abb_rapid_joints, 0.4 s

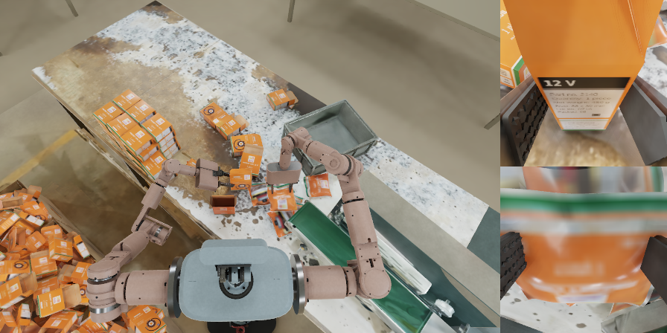R joints 10 97 -46 -47 139 75 35, 455 -205 112, -18 -2 -98, 5 -100 1, 77. L joints -124 -94 116 -69 -62 74 63, 530 35 74, 3 -84 -54, -100 -3 0, 46. Camera -104 -18 1376, 48 -3 -88, -3 -100 2
T_ROB_R: MoveAbsJ [10.1,96.6,-46.0,-46.6,138.7,74.8,34.6], vmax, fine, tool0;
T_ROB_R: g_MoveTo 77.0;
T_ROB_L: MoveAbsJ [-124.4,-94.2,116.3,-69.4,-61.6,73.8,63.2], vmax, fine, tool0;
T_ROB_L: g_MoveTo 46.4;

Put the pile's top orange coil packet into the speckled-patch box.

T_ROB_R: MoveAbsJ [14.0,96.4,-44.8,-46.1,140.3,78.2,34.1], vmax, fine, tool0;
T_ROB_R: g_MoveTo 73.8;
T_ROB_L: g_MoveTo 43.5;
